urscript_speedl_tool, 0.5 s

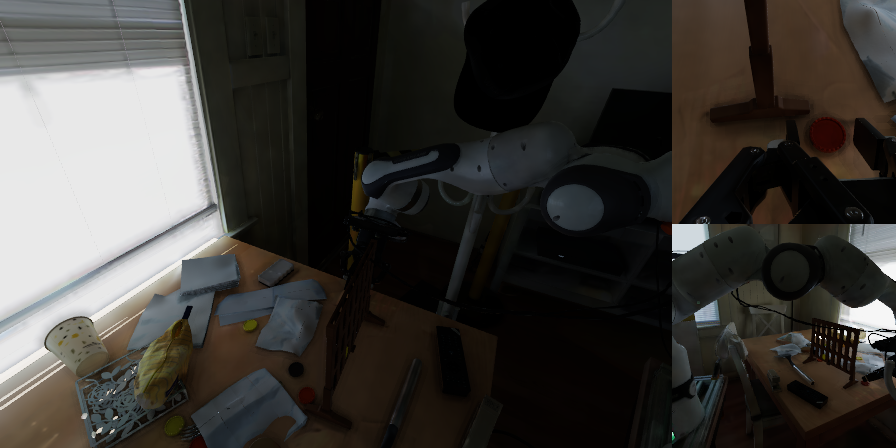R 68 597 635, -30 70 -65, -91 -1 41, 48. Camera 642, 1 53 85, 100 -3 0

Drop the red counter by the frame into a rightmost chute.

speedl(in_tool([0.001, 0.000, 0.001, 0.00, 0.00, 0.00]), a=5)
rq_move(118)
